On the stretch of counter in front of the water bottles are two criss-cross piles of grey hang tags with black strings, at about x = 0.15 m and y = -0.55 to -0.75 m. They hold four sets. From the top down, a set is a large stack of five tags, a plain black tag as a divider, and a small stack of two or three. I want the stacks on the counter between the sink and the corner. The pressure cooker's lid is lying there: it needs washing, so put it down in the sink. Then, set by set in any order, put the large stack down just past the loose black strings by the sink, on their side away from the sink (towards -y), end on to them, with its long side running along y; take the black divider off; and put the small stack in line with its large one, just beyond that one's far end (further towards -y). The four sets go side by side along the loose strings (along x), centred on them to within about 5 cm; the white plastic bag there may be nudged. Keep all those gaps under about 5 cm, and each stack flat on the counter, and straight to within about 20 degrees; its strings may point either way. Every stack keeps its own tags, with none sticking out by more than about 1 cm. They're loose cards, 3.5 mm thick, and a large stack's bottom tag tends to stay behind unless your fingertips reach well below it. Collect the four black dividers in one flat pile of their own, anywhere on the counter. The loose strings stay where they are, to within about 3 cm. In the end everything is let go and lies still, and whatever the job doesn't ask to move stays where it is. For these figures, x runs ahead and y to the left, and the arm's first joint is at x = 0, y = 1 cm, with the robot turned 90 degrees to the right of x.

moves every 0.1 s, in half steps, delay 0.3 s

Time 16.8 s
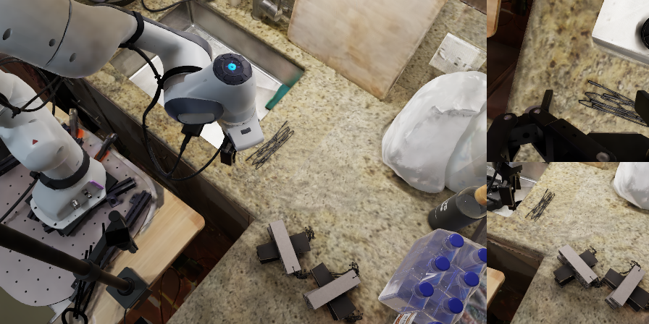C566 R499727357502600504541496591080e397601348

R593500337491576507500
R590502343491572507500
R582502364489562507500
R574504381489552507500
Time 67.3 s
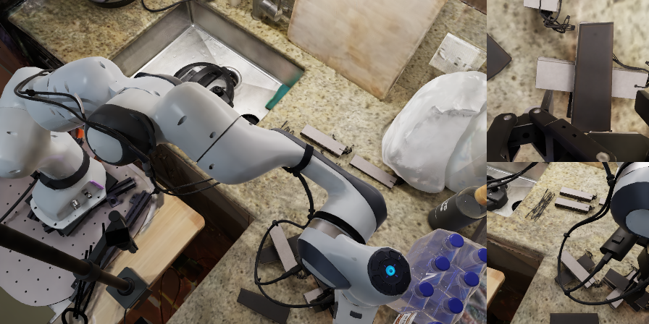C566 R554737272498600500587501549080e457649337

R506502497494500497500
R507498495494500497500
R507498495
R507498495
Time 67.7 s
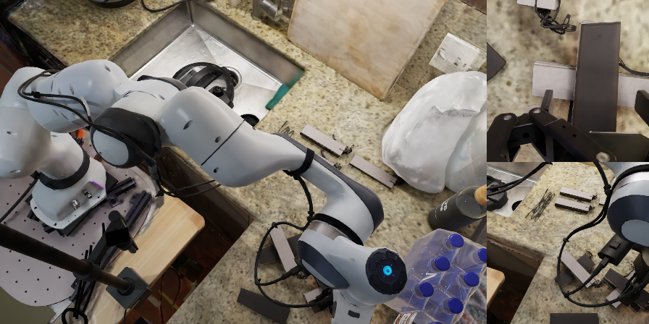C566 R554742272497600499587503549080e458651337

R502500496496500498460
R500500498496500500460
R496502498498500500460
R494502497498500502460
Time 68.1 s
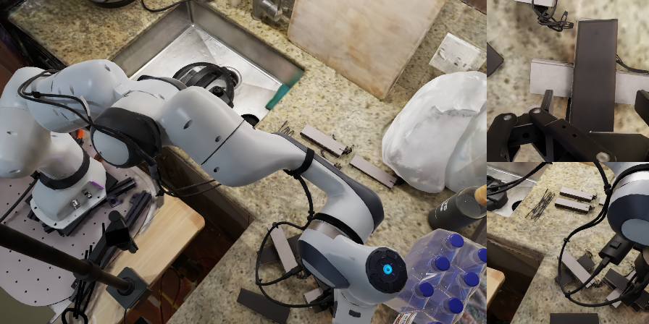C566 R555741271498600499587502549080e458651337

R492502497498500502460
R492500497498500502460
R494500497500500500460
R496500500500500500460
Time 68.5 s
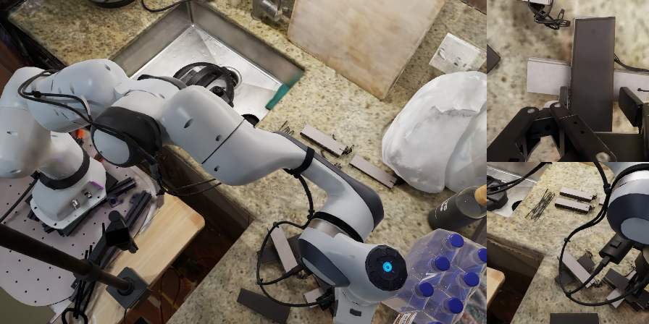C566 R556741271499600498587502549052e458651337

R496482500500500500460
R496464500
R496450502
R497442506
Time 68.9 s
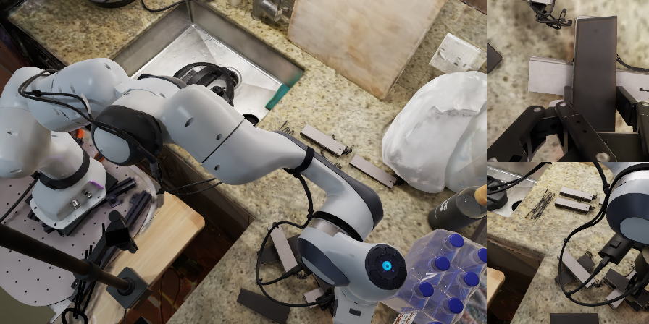C566 R556741271499600497587502549044e458651338

R497452512
R494468513506500503490
R492482513506500503490
R492488513506500503490
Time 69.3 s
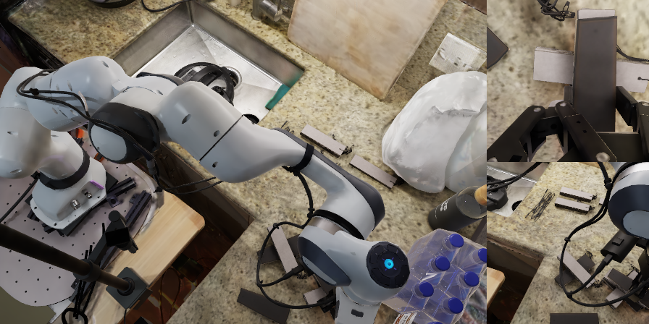C566 R556737269500600495587503549044e458649338

R493490511506500503490
R493490511506500503490
R495490509
R499490508
